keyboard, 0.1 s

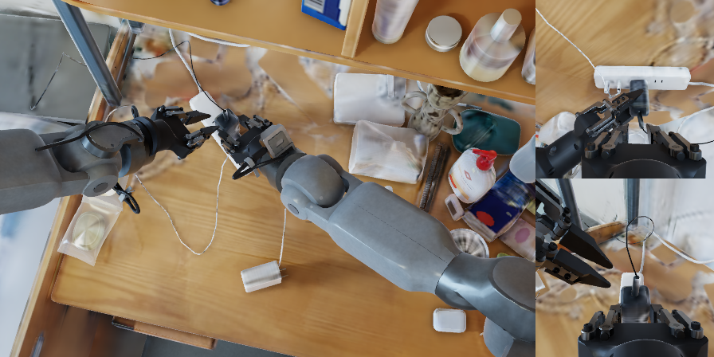R -74 1268 471, -49 66 57, 76 0 65, 38. L -101 1194 447, 56 71 43, -62 1 78, 27. Camera 1332, 0 96 28, 100 0 0

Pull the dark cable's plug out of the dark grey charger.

R> x38 L> d4 f5 w3 x1
